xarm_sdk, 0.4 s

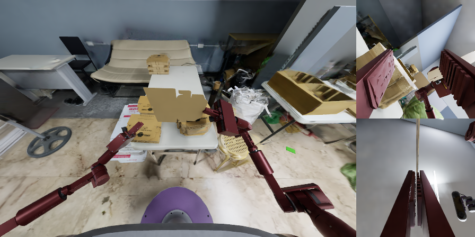R 479 -123 332, -6 88 47, -98 4 -21, 1. L 508 207 188, 63 -69 36, -59 -12 80, 44. Camera 186 -2 637, 63 -1 -77, 0 -100 1
right.set_servo_cartesian([478.6, -123.5, 331.9, -24.3, 59.0, 66.3])
right.set_gripper_position(9)
left.set_servo_cartesian([507.9, 206.7, 188.5, 65.9, -28.5, 54.7])
left.set_gripper_position(408)

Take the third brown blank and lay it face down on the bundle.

right.set_servo_cartesian([478.5, -123.8, 332.0, -24.4, 59.0, 66.2])
right.set_gripper_position(0)
left.set_servo_cartesian([513.5, 159.6, 283.2, 31.1, -54.2, 70.4])
